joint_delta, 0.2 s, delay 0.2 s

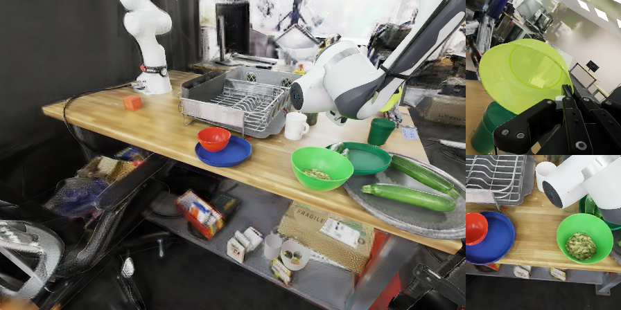R joints -4 41 12 -109 -81 79 -67, 539 -204 210, -13 -99 -4, -79 8 61, 4. Camera 177 530 404, 73 -40 -55, -47 -88 2

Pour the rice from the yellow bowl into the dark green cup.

R466353563375559699765496
